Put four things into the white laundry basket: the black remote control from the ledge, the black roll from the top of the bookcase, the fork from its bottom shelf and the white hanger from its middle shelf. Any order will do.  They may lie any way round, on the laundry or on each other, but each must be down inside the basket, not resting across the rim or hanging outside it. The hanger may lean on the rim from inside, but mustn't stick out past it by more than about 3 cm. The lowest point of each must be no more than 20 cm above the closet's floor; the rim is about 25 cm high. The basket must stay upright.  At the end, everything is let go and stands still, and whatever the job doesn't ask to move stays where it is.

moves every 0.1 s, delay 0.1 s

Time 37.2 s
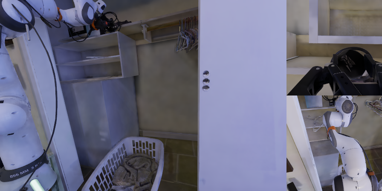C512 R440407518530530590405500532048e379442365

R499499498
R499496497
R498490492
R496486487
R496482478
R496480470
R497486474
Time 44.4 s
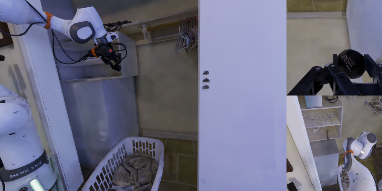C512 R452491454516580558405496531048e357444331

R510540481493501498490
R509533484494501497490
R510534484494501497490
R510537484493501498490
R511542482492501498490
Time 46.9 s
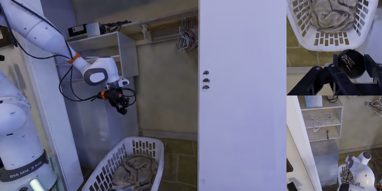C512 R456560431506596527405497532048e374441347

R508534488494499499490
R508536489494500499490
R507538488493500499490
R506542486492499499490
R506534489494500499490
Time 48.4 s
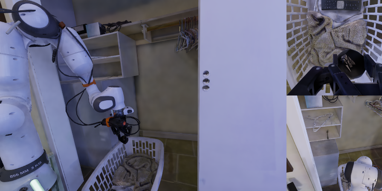C512 R455605416499600503405498532048e401449372

R503544496493500500490
R504536499495500500490
R504539499495501500490
R504541499495501500490
R503545498495500500490
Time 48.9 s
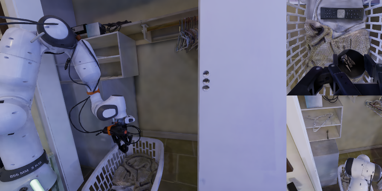C512 R454619413497600496405498532048e410456382

R503537500496500499490
R503540501496500499490
R503542501496500499490
R503547501496500500490
R504539502497501499490
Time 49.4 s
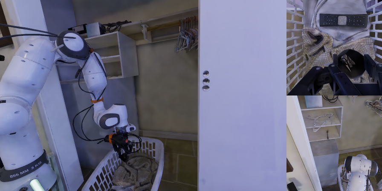C512 R453632410496599490405499531048e416465390

R504542502497501499490
R504544502
R503548502498500499490
R503540503
R502542504499501500490
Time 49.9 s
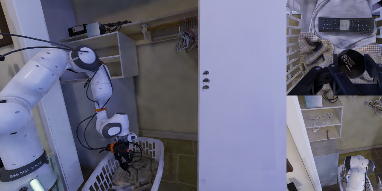C512 R452648408495599486405499531048e423479399

R502544506499501500490
R501549507
R501541508
R500544508500501499490
R499546509
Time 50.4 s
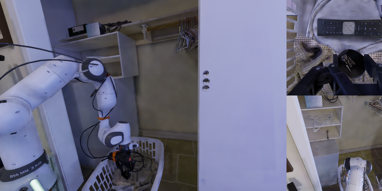C512 R453663406494598483405500531048e427493404

R499549510
R499540510
R499538510
R499535510
R499532511
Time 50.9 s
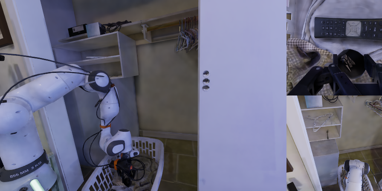C512 R453676405495598482405501530048e430507407

R498529511502502500490
R497522511502503500490
R497519510502503500490
R497516510502503500490
R497515510502503500490
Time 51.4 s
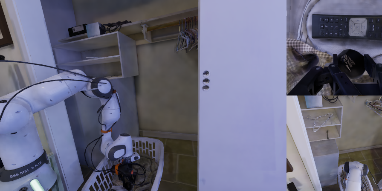C512 R453684406495598481405501530048e430515408

R497517510502503500490
R497519510502503500490
R497521510502503500490
R497520510502503500490
R497517510503503500490
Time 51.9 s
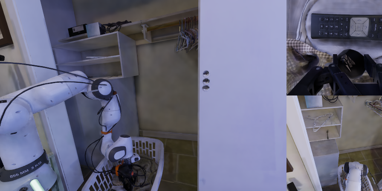C512 R453686406495598481405501530048e430516408

R497514510503503500490
R497514510503503500522
R497514510503503500522
R497514510503502500522
R496512510503503500515
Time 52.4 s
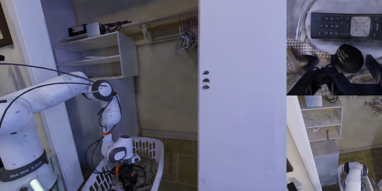C512 R454688406495598481405501530060e431518408

R496507507502502501505
R498502504
R500497502
R500495501
R499495500
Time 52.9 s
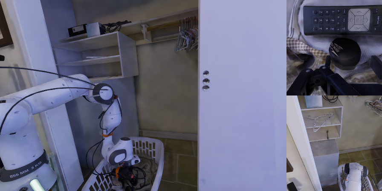C512 R453692408495599484405500532070e431522407

R498495499
R498495499
R498495499
R498495499
R498496498
R498497497
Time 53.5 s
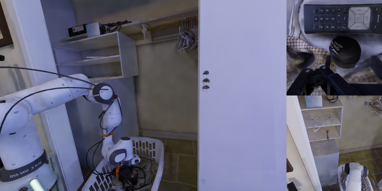C512 R453691409495599484405500532070e432521407

R498498498
R499499498
hold
hold
hold
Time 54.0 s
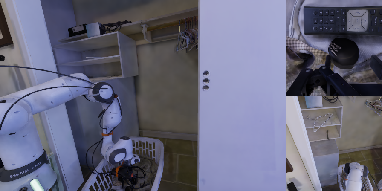C512 R452690408494598484405500532070e432520407

hold
R501482502501500499500
R501463504503500498500
R501440507506501496500
R501423509508500495500
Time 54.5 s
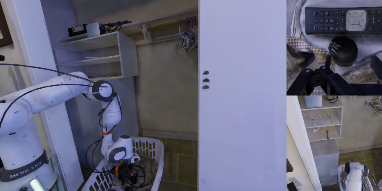C512 R453688408494599484405500532070e431518407

R500414509508500495500
R499410509509500496500
R500409509509500496500
R501410509509499496500
R503410510509499495500
